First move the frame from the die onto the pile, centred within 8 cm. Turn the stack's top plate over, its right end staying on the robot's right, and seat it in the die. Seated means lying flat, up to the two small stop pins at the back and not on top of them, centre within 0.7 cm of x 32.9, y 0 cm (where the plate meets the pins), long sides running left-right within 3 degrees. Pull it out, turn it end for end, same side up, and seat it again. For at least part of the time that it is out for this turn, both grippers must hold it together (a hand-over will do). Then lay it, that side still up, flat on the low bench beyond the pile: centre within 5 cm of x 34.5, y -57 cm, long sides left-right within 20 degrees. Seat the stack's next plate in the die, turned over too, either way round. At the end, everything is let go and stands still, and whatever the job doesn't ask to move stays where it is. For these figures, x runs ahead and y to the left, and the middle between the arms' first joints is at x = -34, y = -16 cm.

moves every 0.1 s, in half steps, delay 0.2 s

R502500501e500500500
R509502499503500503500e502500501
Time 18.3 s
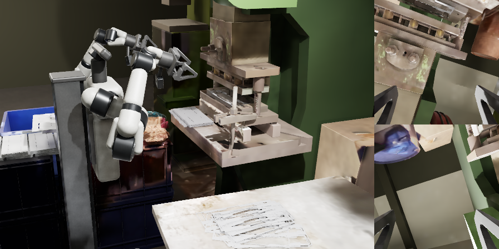C522 R508601637586536536474469592089e451650568 L462604753586539534453532582089e370651760

R518506499506498507500e504504502
R527508498510496508500e506506500
R532508496511496509500e507508503
R538512498514494512500e510510502
R543514500518494514500e512512503
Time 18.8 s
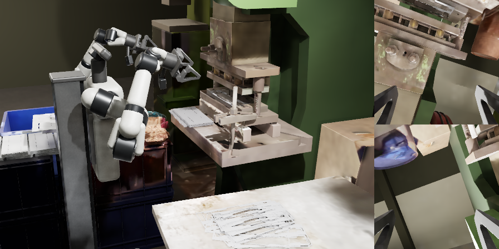C522 R511603637583539540473465590089e452651568 L462604753586539534453532582089e370651760

R548516500520494515500e513514505
R550520503522492515500e515516506
R551524508523490518500e517518507
R552528510527490519500e518518509
R552530517527488518500e518520509
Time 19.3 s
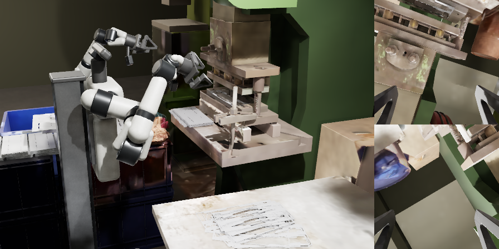C522 R522609639573543553472447580089e455654569 L462604753586539534453532582089e370651760

R551536523527486519500e521520513
R548538530528486520500e524520514
R542536539528486520500e524522516
R537540547528484520500e525522519
R529540555527482519500e526520521
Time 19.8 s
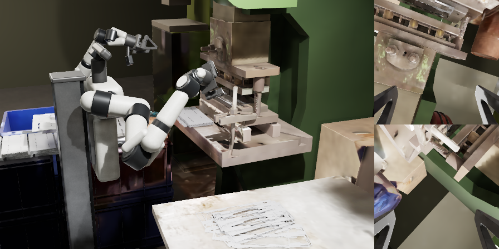C522 R534619647556540573475425561089e461660572 L462604753586539534453532582089e370651760

R523540561526482521500e526520521
R515538569527480519500e527520524
R506538576527480519500e524520525
R496536578525480519500e524518527
R486532581521480517500e524516527
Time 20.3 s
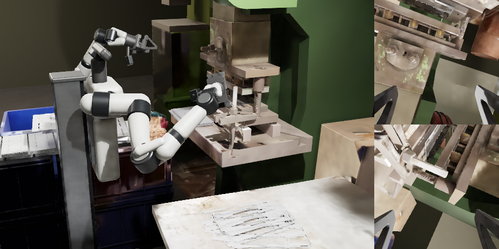C522 R539632667530528591483408534089e468665578 L462604753586539534453532582089e370651760

R479528582519478516500e525514530
R473524582519478516500e523512529
R466522579517480516500e519510527
R459520574515480515500e517510526
R456518571514482512500e515508526
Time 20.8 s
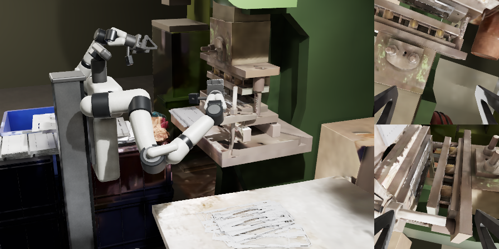C522 R532640686509515598493402516089e473669585 L462604753586539534453532582089e370651760

R456514564513484512500e514506525
R458512556511484511500e512504522
R459510548508486507500e511504520
R464510540506488507500e510502517
R470508531504490506500e507502514
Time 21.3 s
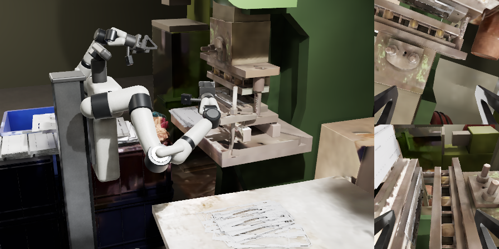C522 R518644704489503599503400503089e477671591 L462604753586539534453532582089e370651760

R480506522503494503500e504502510
R493506512e502500505
R500506506e501500503
R504506502
R504506502
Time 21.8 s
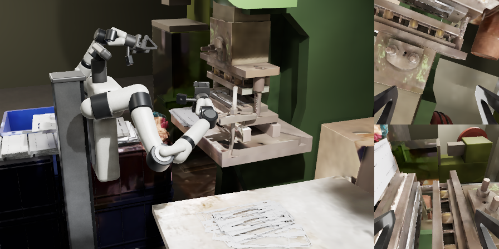C522 R513644709484499599506400500089e478671593 L462604753586539534453532582089e370651760

R502506501
R502506501
R502504501
R502504501
R502504501
hold
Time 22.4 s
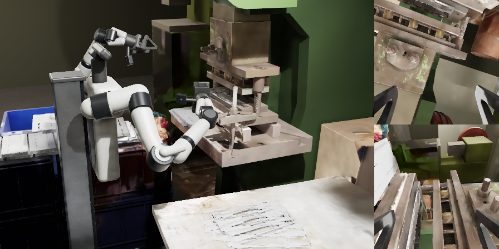C522 R513644709484500599506400500089e478672594 L462604753586539534453532582089e370651760

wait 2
R514514525502512501500
R525528549504522500500
R518526551507520499500
R522522548505526498500
R532524550505532498500
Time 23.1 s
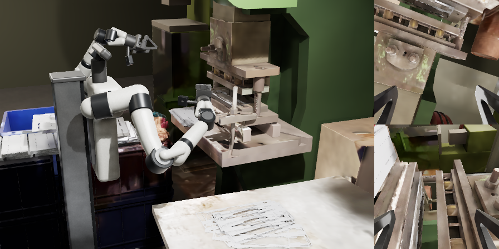C522 R518649715495499600505400499089e477676598 L462604753586539534453532582089e370651760

R514514534505520498500
R519512527505522498482
R535518531503532497482
R529520535503534499468
R531518530499536497478
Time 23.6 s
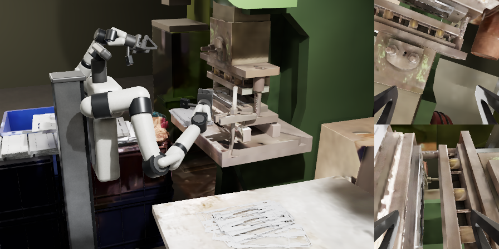C522 R526655725520497598501400496075e473685607 L462604753586539534453532582089e370651760

R538514524499536497466
R538516524498536499478
R544520518497534501490
R541518517497528501500
R536516512497524503500
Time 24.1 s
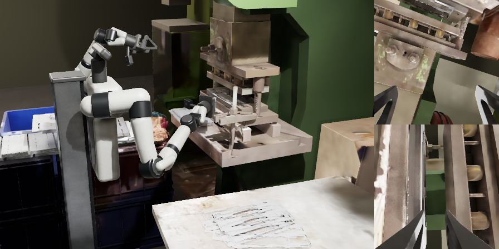C522 R536661733553496585498400497023e468692619 L462604753586539534453532582089e370651760

R528512511498518504500
R522504509499512502500
R519504506499510502500
R515504506499508502500
R513504505499508502500
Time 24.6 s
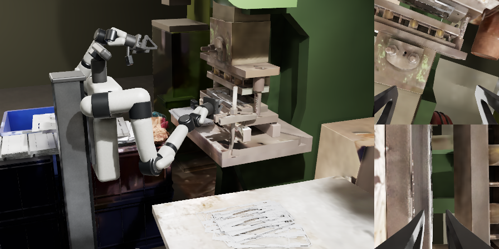C522 R544664735566498575499400498023e467694627 L462604753586539534453532582089e370651760

R514504503500508500500
R513504505500508500500
R513502505499508502500
R507496505
R502496501
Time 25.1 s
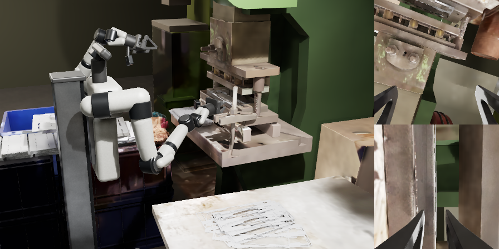C522 R547666736571499570499400499023e467694631 L462604753586539534453532582089e370651760

R502500501
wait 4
R511500509
R520500519
R521498522500498500494
R519494516503498499494
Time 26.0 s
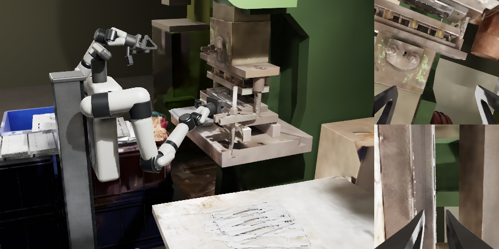C522 R549666737572499569500400499023e468693633 L462604753586539534453532582089e370651760

R518492514503500499493
R516496513
R510494506503500499484
R506494502503500499486
hold
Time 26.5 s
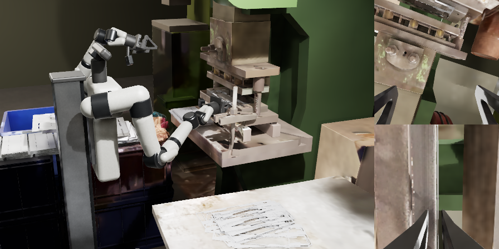C522 R553666742572500570500400500008e471691637 L462604753586539534453532582089e370651760

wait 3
R499494497
R497486497
R490480494
R482474491
R479482489500498500500
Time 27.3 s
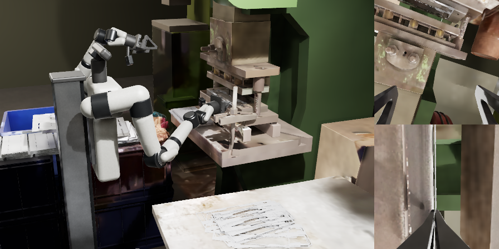C522 R553664742572499570499400499001e471691638 L462604753586539534453532582089e370651760

R477496493
R481502492499496502500
R483500493
R483498495
R482498497500496500500
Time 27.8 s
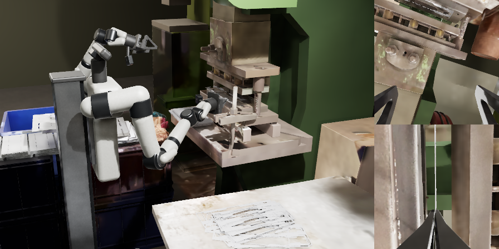C522 R549660739571498571499400498001e470691635 L462604753586539534453532582089e370651760

R483500495
R491500496
R494502500
R493502501
R493502501
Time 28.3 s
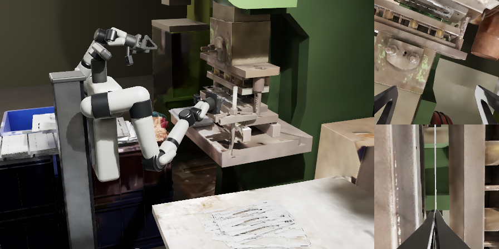C522 R547659738570498571499400498001e469692633 L462604753586539534453532582089e370651760

R495502502
R496502500
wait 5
R471488501500484500500
R443474503500468500500
R458476498500476500500
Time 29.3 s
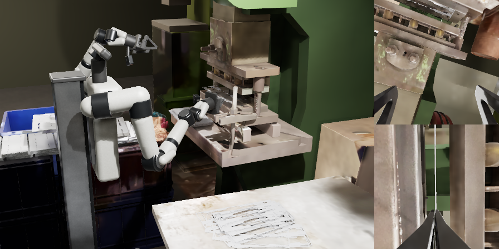C522 R543659739566499575500400498001e469692631 L462604753586539534453532582089e370651760

R471492486498478499500
R457500483498468499500
R451500478498464499500 Le511506505
R454502479498464499500 Le511506505
R456502476501464498500 L496496498
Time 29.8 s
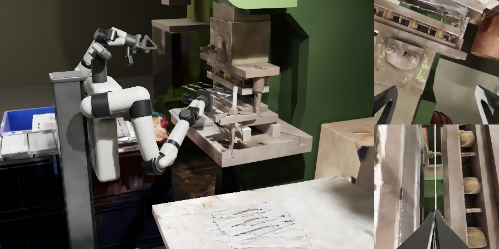C522 R531656738544499590500400499001e470691622 L462604753586539534453532582089e370651760

R453498472505464498500
R462486454510466497500
R471480439512470496500
R485482446510480496500
R487484447510482497500
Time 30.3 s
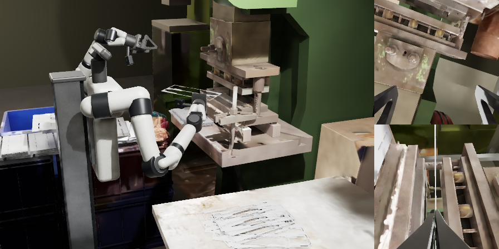C522 R518655728509495599500400495001e472687609 L461603753586538535452532582089e371651760

R492482436511482500500
R496482425512484498500
R497490454507490499500
R503490451506492500500
R502480436509488499500
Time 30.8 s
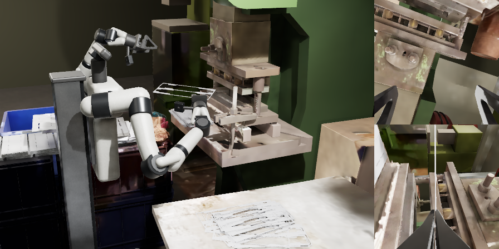C522 R514652716494488599500401488001e473682599 L461604753586539535452532582089e372651760

R507480425509488499500
R506490453506494500500
R517496453 L505518509493508501500
R524494436504498502500 L511536515487514501500
R531494424 L513542521481518499500
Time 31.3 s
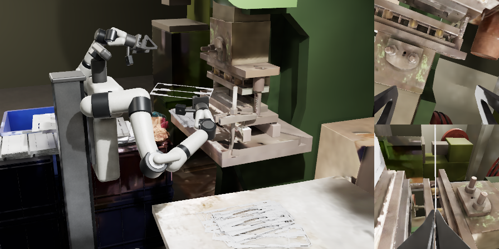C522 R513648702485483597501401483001e472677592 L462604753586539534453532582089e372652760

R521498453 L508528518487510499500
R521500454 L508530518487508499500
R529498440499504502500 L511538515485514500500
R538500427497506503500 L514552525480514501500
R524500452 L508530516487508499500
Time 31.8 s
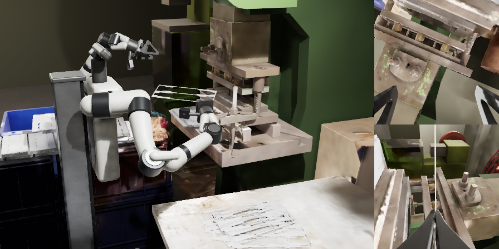C522 R517648689484483597501401483001e471672585 L464613756588543518463541584089e370657758

R526502452499506502500 L507534514486508498500
R529500439497508501500 L512544513481512499500
R537502426495510502500 L512556522478512500500
R524502452497506503500 L507534514487506499500
R523504453498506504500 L508538512486506498500
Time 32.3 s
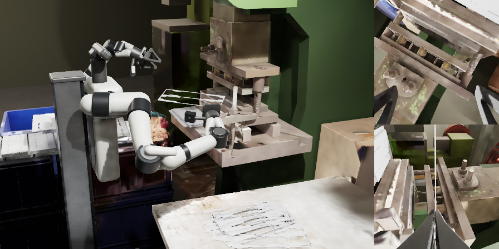C522 R524649674489487599502401487001e469665578 L468625760589546501472553580089e369663756

R527502440496508505500 L513550512481508499500
R537504426494512504500 L515566517477508499500
R521502453497506503500 L509538510486504498500
R519510454496508505500 L509542510486504498500e489508491
R522512440493512506500 L513552512481504499500e489510489
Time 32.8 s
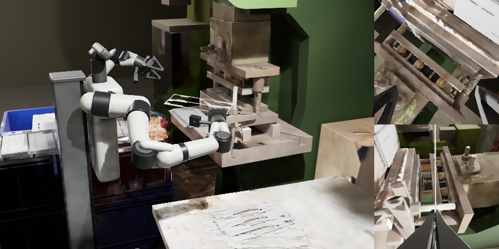C522 R531651660496493600505400493001e466659573 L471638763588545488477565572089e368668753

R529520428491516507500 L513574516475504503500
R519522454493510506500 L507544509483502500500
R516526457493510506500 L505540509484500498500
R518528445491514507500 L511554505479502498500
R524532430488520508500 L512568507477502499500
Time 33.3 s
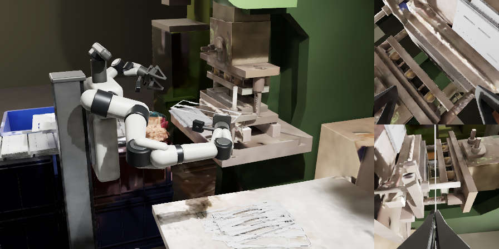C522 R535655648504499600509400498001e462657570 L474650764588541477481576563089e367672751

R514528454491512507500 L506540507486500498500
R513530458493512508500 L505540504486500498500
R517530448491516507500 L507550499479500498500
R521536433490522509500 L509564499475500498500
R514526454493514506500 L506538502484498498500
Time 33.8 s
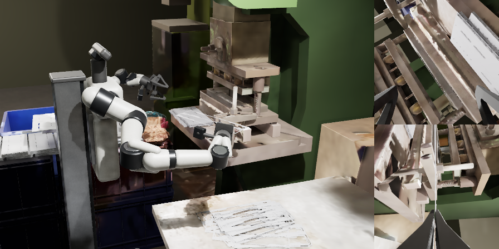C522 R539662635517509598515401507001e457658568 L477664764587537468482585549089e367676748

R514526454494514504500 L506540507486492498500
R518530445491518505500 L511548509483488500500
R522540431491522507500 L512566507480488501500
R517528453496516505500 L506540507487490499500e503526477
R516524457495514502500 L502526520488486502480e502520479
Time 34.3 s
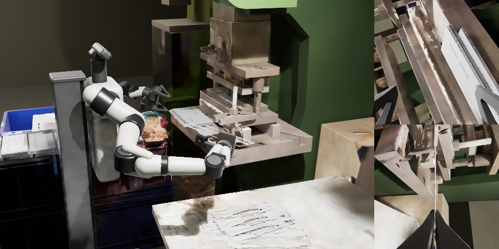C522 R543670624528518595522403512001e452661567 L479676764589532467480591536089e367681745

R517530447493518501500 L503524534490480504480
R522540431492522503500 L504530538487478505492
R515530452495516502500 L501522530490486504500
R513530458495516502500 L501530524490484504488
R514538450495518502500 L507534526487480505487
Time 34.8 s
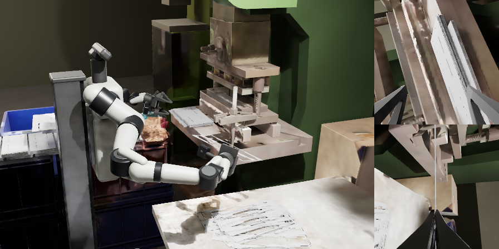C522 R546679612540523589527405513001e449664568 L480683769592531474475594524069e367685740

R519544438495522502500 L507542526486478507494
R514528454497518501500e492524510 L503530519493486506500
R513526462498516499500e491526511 L506534507495488502500e507524473
R517536453496520498500 L513544499494484500500e510532461
R518548440497524501500 L518550499489480500500
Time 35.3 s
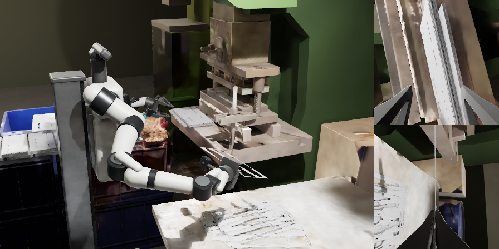C522 R549689601550529581531406514001e447668569 L482689773593531483470595511056e367688737

R511530457500518500500 L510528502494486498500
R511528461499518497500 L512514507496488498500
R514538456499520497500 L521506513498486499500
R514544450499522497500 L526506511498488499500
R510532459498518499500 L519502512501492498500
